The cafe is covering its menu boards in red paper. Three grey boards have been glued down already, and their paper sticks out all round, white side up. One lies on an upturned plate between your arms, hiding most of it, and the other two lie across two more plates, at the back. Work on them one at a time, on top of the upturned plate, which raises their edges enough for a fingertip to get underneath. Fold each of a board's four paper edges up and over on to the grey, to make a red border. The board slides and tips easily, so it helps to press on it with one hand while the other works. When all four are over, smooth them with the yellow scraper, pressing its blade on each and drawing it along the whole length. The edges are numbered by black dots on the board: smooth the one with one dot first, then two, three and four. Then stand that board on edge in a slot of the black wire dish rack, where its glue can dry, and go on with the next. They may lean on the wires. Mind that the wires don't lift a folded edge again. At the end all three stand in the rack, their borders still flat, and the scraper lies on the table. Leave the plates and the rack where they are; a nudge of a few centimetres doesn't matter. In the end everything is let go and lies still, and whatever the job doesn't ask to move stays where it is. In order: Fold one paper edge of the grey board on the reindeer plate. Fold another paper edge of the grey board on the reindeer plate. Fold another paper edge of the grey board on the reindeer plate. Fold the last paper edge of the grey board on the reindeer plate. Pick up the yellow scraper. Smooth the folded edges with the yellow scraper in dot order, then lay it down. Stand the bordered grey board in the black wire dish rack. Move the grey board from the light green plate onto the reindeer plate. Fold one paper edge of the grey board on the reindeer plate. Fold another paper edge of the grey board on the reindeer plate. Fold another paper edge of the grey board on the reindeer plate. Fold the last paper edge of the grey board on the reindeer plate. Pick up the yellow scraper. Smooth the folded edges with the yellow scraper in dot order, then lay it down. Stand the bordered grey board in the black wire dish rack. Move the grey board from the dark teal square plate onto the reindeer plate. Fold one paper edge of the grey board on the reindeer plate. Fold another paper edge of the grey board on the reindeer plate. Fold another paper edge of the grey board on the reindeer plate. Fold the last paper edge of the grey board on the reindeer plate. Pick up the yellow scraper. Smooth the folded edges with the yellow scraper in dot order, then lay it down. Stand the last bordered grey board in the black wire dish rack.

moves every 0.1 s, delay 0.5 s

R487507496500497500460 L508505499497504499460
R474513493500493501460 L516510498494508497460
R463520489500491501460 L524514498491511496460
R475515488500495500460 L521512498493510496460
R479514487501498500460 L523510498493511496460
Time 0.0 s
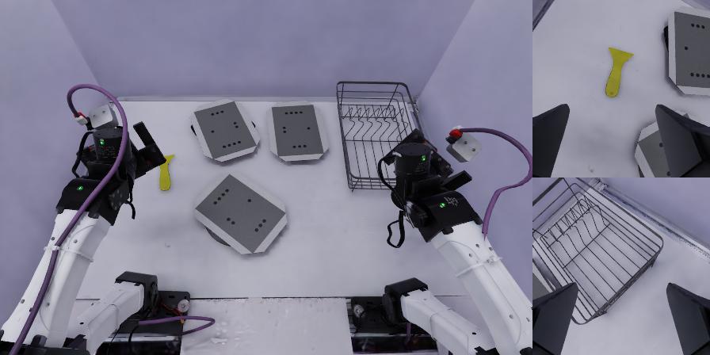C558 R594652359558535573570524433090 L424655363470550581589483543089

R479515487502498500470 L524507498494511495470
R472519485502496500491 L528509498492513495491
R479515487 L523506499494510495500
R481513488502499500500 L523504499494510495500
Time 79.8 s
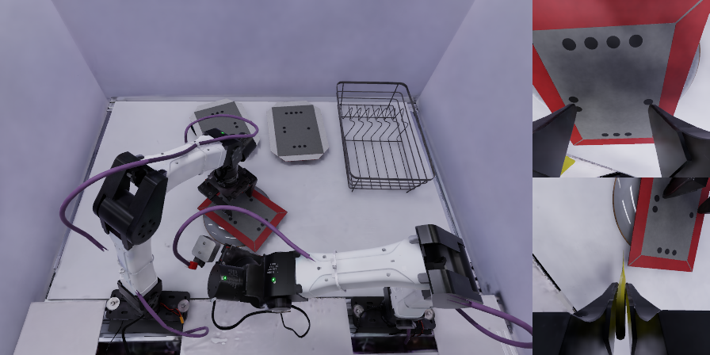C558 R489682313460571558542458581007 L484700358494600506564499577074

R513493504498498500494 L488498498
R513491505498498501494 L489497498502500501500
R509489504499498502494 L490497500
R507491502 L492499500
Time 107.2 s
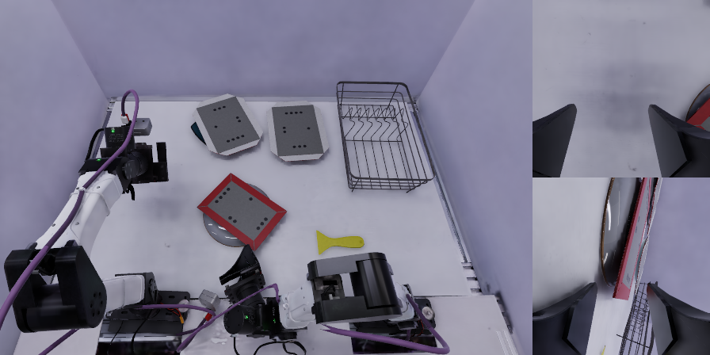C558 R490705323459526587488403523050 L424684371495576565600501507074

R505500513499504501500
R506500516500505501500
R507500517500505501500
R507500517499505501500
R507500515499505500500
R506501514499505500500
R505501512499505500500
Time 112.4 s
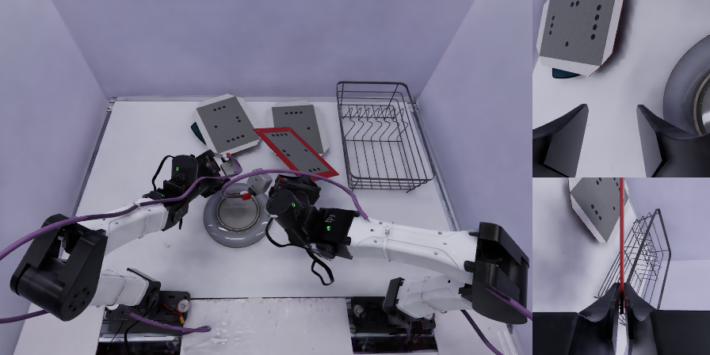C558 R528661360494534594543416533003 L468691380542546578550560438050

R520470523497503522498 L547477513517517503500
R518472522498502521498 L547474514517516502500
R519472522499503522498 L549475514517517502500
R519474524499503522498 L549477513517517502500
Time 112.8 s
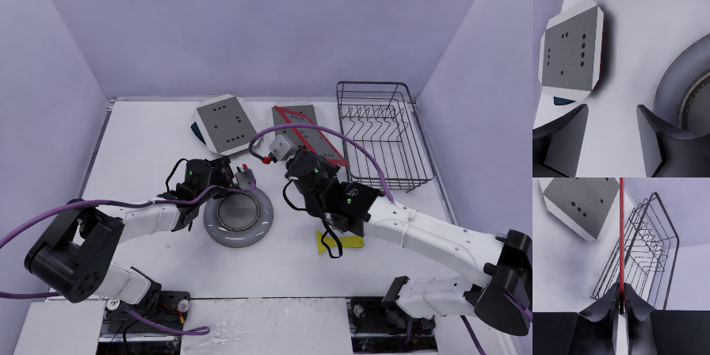C558 R538655369499539592559426532003 L477694379549546574534568435050

R515477522499502521498 L547477513516516502500
R515480524499502522498 L549477512517517502500
R515482525498502523498 L552477511517518503500
R511483522499501520498 L547477511516516502500
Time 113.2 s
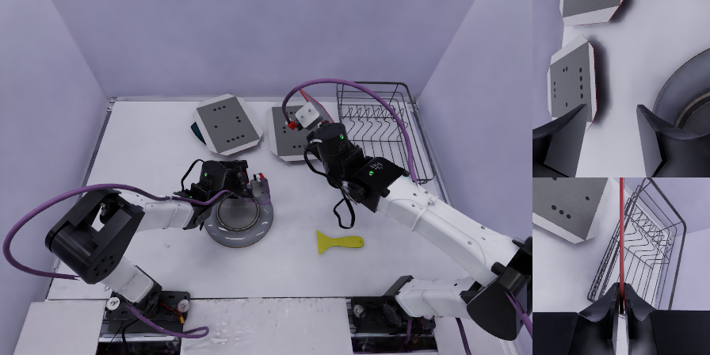C558 R547650377501543590571436529003 L487695381555544571521575437050

R512482523500502521498 L549479509516516502500
R512482523501502522498 L551479509517517502500
R509482521502501520498 L546480508516515502500
R512481523502502521498 L549480507516516502500
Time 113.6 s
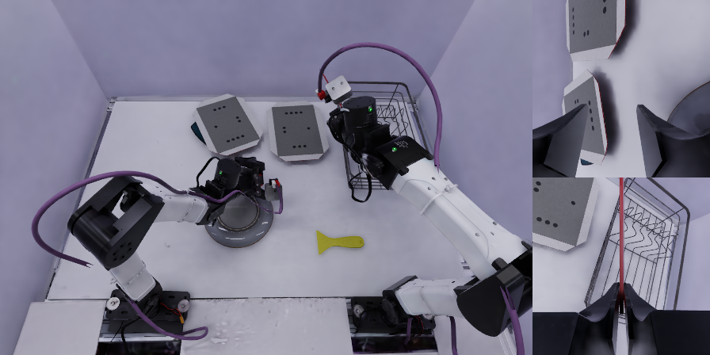C558 R559646385503548588585452523003 L500694384563541566505582443050

R511481524502502522498 L550479507517517503500
R507480522502501520498 L546479507515515502500
R510481523503503521498 L548483505515516503500
R510482523502503522498 L548487502515517505500
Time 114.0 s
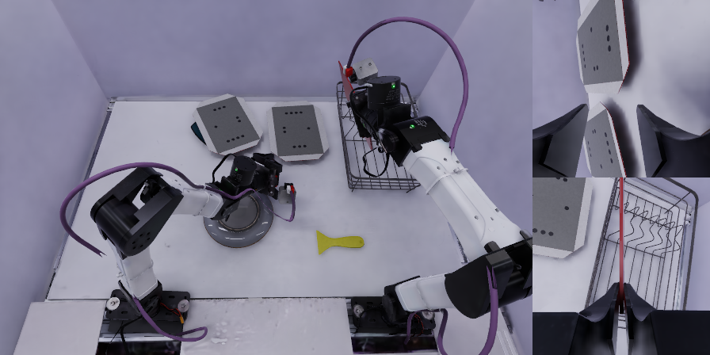C558 R568645392504553585593468516003 L513694386569540560491588452050

R507482520503502520498 L542489502513515504500
R510484522503503521498 L538498500511514504500
R509487522502504523498 L532506499510512504500
R504494520503502519498 L525515500507509502500
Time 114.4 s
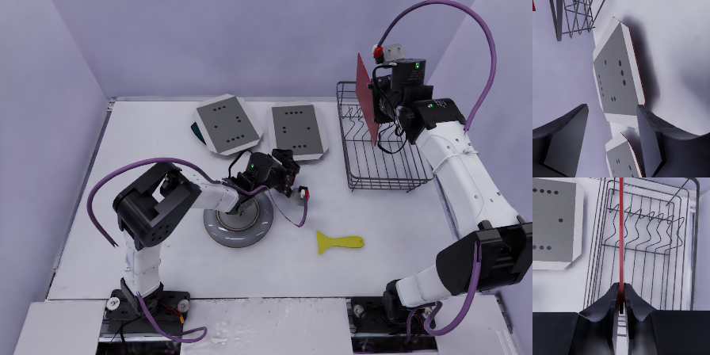C558 R575644398503557582598483508003 L525692389575536556481592465050

R500499516505500514498 L518518499505507500500
R493503510506497509498 L513513499504505498500
R489497509507494506498 L512498501505504495500
R490489509509494505498 L512493501505504494500
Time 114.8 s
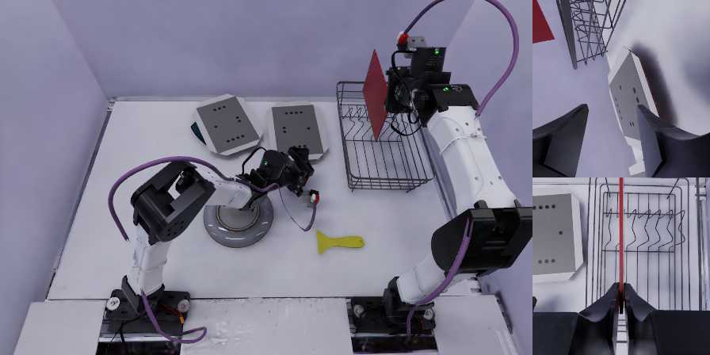C558 R583645404500561579600501499003 L535693390579536550472593477050

R491482510510495503498 L511492501505504494500
R492482510510496503498 L511495500505503494500
R492482509510496503498 L510497500504503495500
R492483509509496502498 L509497500504503495500
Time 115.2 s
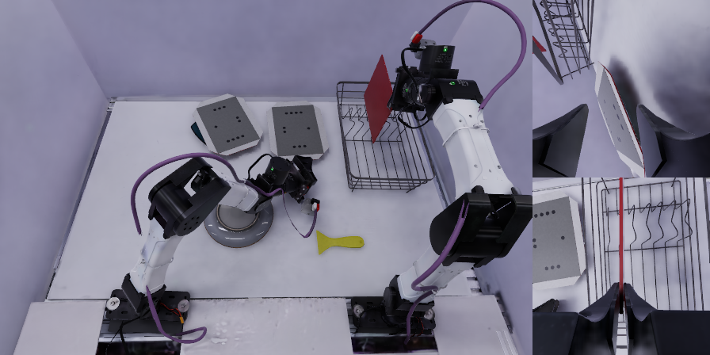C558 R585651405499565576599510494003 L537704389578541547465591478050

R493483508509496502498 L509496500503503495500
R495484506508497501498 L509496500503503495500
R496486504506498501498 L508495500503503495500
R498489501504499500498 L508493499503503495500
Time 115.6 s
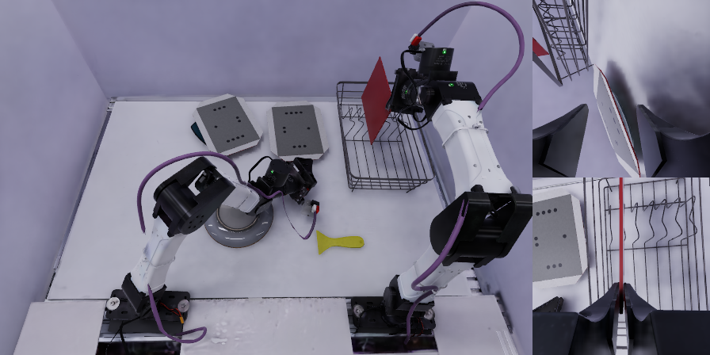C558 R585650406497564577599511494003 L537706390579539548466592480050

R499491499 L508493499503503496500
R500494499 L507493499502503496500
R500497499 L507493499502503496500
L507493499502503496500
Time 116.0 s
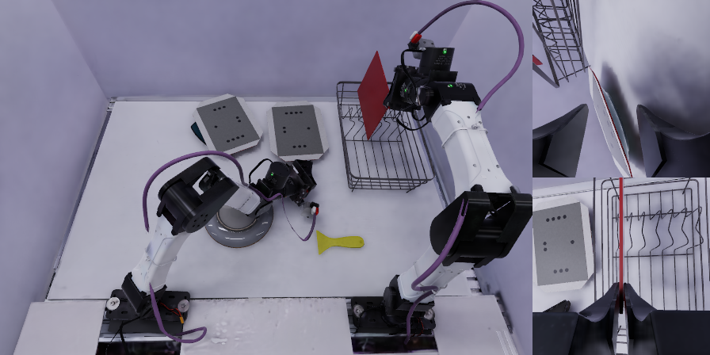C558 R583649408493560580599513498003 L538708390579538548467592481050

L506494499502502497500
L505494499501501497500
L504494500
L503495500
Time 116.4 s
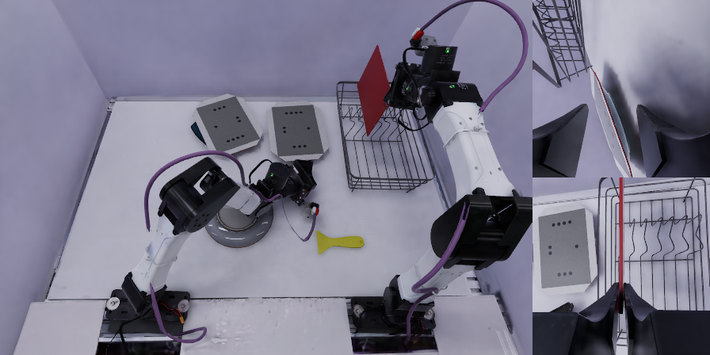C558 R583646408493557582599514499003 L538708390580537548468593481050

L502497500
L501498501
L501498501
L501498501
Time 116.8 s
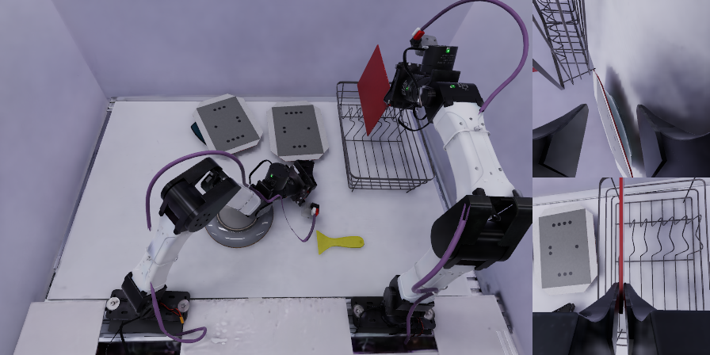C558 R583646408493557582599514499003 L539707390581535547469594483050

hold
hold
hold
hold
hold
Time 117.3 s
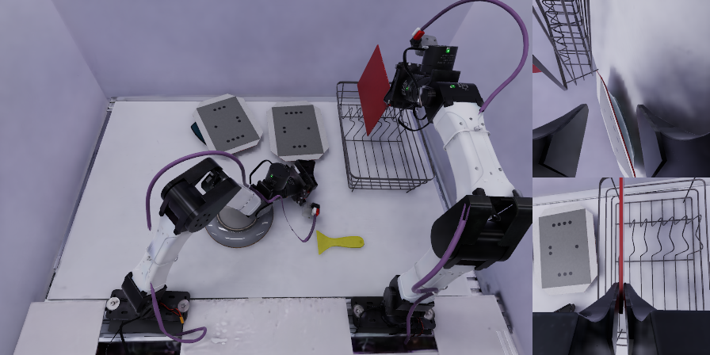C558 R583646408493557582599514499003 L539706390582534547470594484050

R500502500
R500502500
R500502501
R500502501
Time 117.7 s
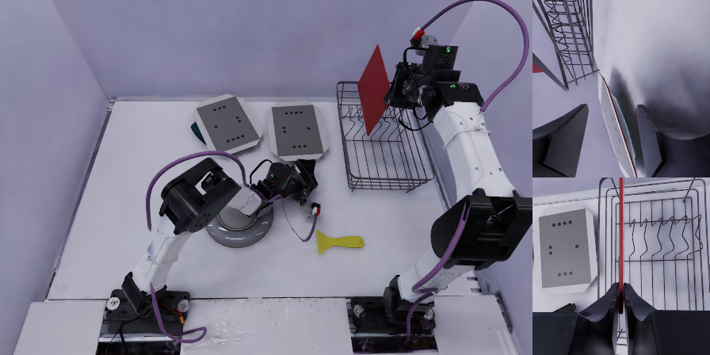C558 R583646408493557582599514499003 L540706390582534547470594484050

R500502501
R500502500
R500502500
R500513500
R500523500
R500531500
R500531499
R500521501503500500498
R500513503506500500498
R498511503506500499498 L492500509500498500500
R497512502506500498498 L484500517500496501500
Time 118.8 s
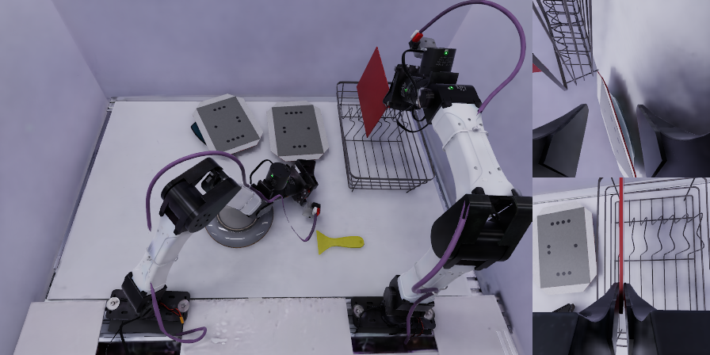C558 R583652408493560580599514498003 L540706390582534547470594483050

R494511502506500497498 L477500524500494501500
R493511501506500496498 L473500528500493500500
R490509501506500494498 L470499531501492500500
R489508502506500493498 L470498529501493500500
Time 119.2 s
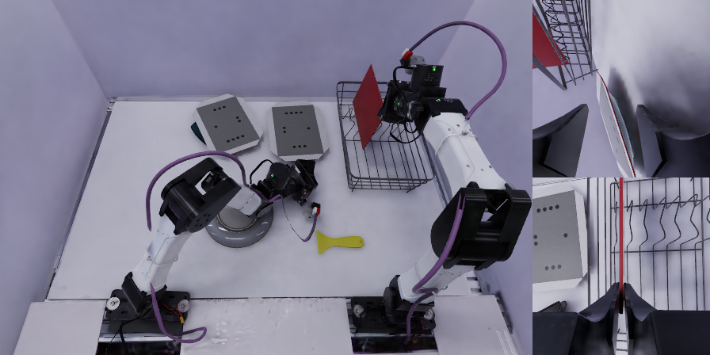C558 R583662407493562578599514498003 L540706390581534547470594483050

R489505502506500489498 L473498526501493500500
R490503502505501487498 L476498522501494500500
R493503501505501487498 L480498518501495500500
R497501500504501490498 L486498513501497500500
